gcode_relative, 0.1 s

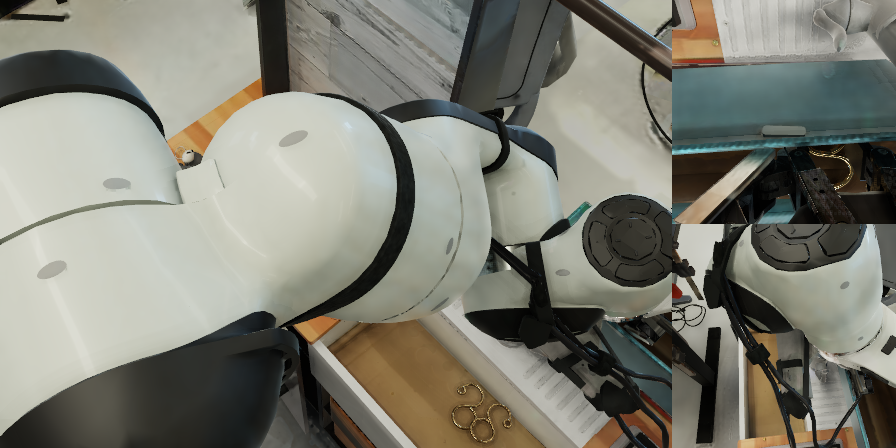R 760 -179 255, 39 2 -92, -5 100 0, 34. Camera 306 -251 1033, 30 38 -87, 79 -61 0

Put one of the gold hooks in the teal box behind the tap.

G91 G1 X0.0 Y0.0 Z0.0 A0.0 B0.0 C0.0 S0.0
